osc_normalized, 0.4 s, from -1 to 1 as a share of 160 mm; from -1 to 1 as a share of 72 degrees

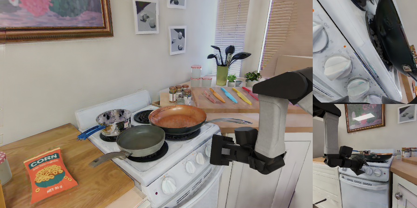R 478 -171 -22, 94 -13 -31, 21 -49 85, 61. Camera 150 441 438, 71 -62 -34, -68 -73 -7

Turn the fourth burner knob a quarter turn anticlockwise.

[0.016, 0.001, -0.055, 0.569, -0.083, -0.219, -0.34]
